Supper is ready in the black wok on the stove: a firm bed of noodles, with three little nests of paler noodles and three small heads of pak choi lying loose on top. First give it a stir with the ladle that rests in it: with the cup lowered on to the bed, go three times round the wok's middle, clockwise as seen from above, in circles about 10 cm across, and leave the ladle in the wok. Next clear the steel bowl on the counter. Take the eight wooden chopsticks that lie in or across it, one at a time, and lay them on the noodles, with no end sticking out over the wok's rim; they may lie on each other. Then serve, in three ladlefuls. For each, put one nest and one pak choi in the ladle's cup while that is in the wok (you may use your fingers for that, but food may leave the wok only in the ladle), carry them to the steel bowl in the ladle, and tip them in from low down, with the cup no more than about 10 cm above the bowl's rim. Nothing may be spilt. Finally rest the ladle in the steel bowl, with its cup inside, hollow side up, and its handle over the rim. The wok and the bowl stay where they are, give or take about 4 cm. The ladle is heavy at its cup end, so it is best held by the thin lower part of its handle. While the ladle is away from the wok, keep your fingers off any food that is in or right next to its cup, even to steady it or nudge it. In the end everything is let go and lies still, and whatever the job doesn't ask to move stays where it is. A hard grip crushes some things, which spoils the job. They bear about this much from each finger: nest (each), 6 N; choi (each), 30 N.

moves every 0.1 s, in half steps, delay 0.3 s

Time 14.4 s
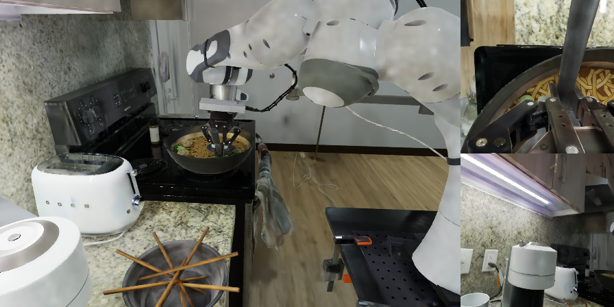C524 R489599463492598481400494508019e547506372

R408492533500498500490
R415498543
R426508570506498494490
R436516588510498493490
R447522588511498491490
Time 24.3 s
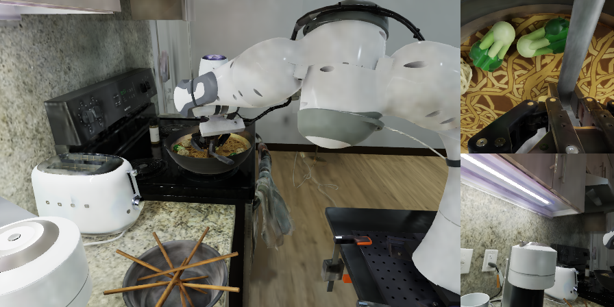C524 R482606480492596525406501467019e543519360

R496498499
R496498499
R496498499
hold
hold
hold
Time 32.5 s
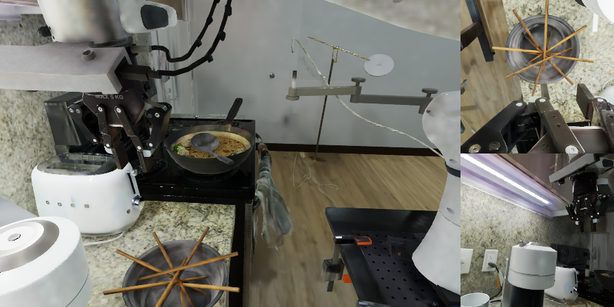C524 R465548342505598517402501522036e576504308

R483512494
R486508500
R490504504
R496500504
R500496503
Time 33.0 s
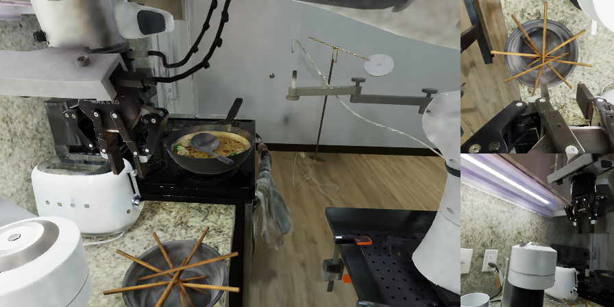C524 R464550340504599517402500522036e576505308

R503494500
R501494499
R501496499
hold
hold
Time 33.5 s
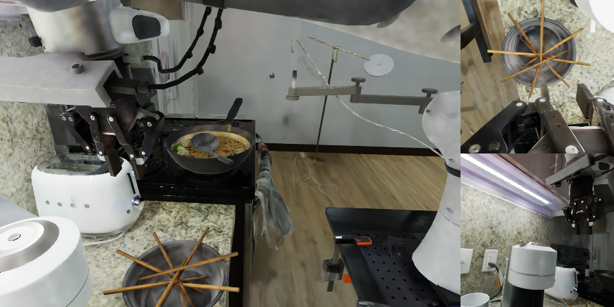C524 R463550341504598518402500522036e575506308

hold
R517522511497514500500
R531544522494528503500
R544566535496538504500
R554580542497542506500
R557586545499544507500
R557586545501546510500
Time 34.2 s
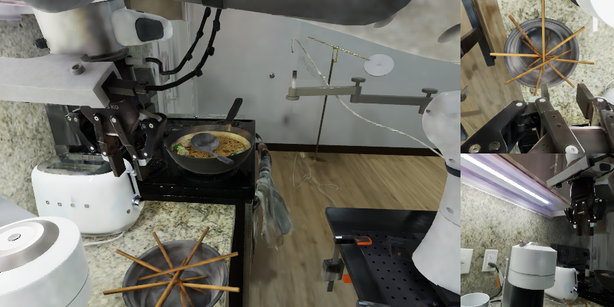C524 R465553342506599515404501529036e575507307

R556584546501546510500
R556582549501546510500
R556580549501546510500
R556580552501546510500
R556582552501546510500
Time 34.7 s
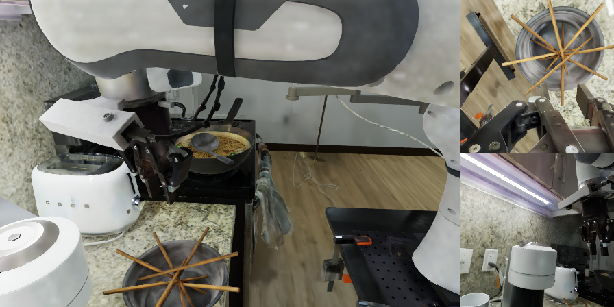C524 R475568349509599510418502557036e580512302

R557584550503546508500
R557584550503546508500
R557582550504546507500
R558580552504546507508
R557580553503546506508
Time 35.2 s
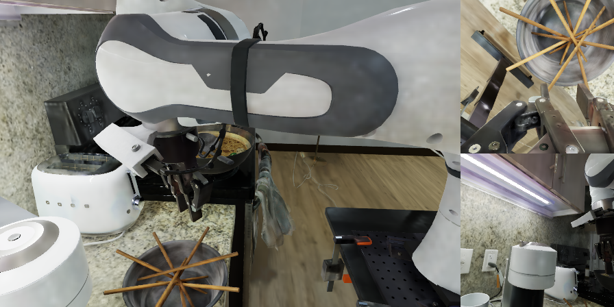C524 R483581356509599506435502576036e582517298

R557580553503546506506
R557578553503548506500
R556580552506544506500
R553580549506540506500
R544580541507530504500e513510490
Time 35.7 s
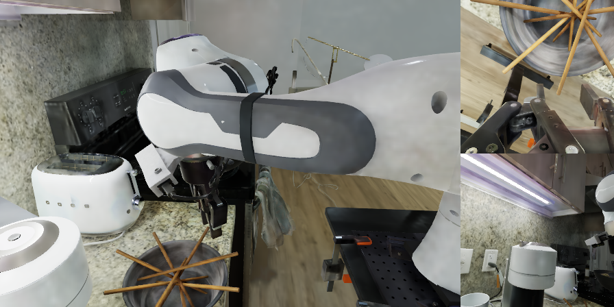C524 R493597364510599501462503592044e584522296

R534574534507522504500e511506491
R524554524507514504500
R516544518507510504500
R511536517506506506500
R510534515506504506500
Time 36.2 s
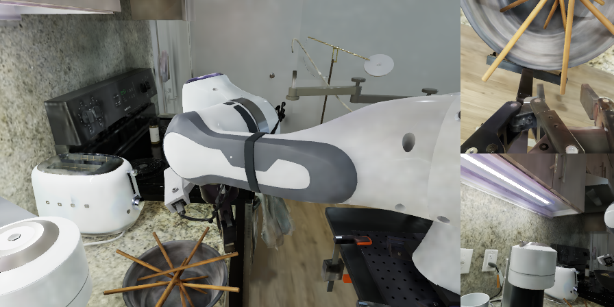C524 R499611369510599499479503598044e584526295

R510532518506502503500
R510528521506502503500e503492500
R509524523507502504500e503490500
R509524523507502504500
R509522520504502504500
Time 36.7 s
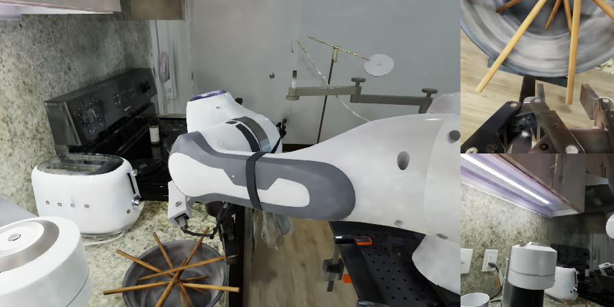C524 R500617368510599499481503598044e584527295

R507520518
R507514518
R507508521
R506504520
R506502520
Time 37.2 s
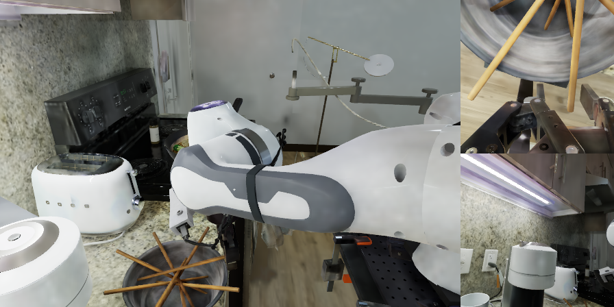C524 R500621369510599500481502598044e584528295

R506502520
R507502518
R509502514
R507502507
R506500500
R503498494
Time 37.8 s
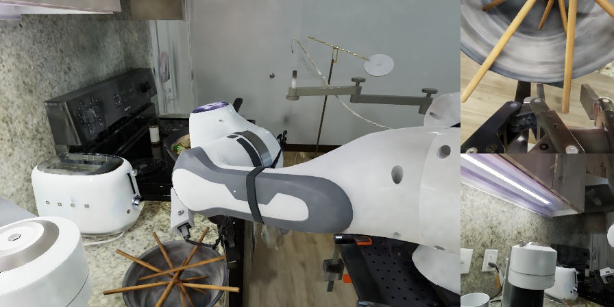C524 R500622371509600502481500598044e583528295

R501496493
R500496494
R501498496
hold
hold
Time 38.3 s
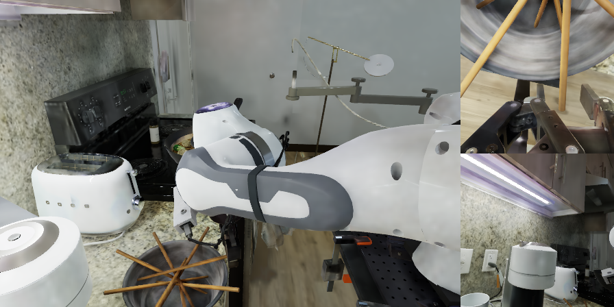C524 R501622371508600501482500598044e584527295

hold
hold
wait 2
R500500503501500499460
R500500503501500499460
R500500503501500499460
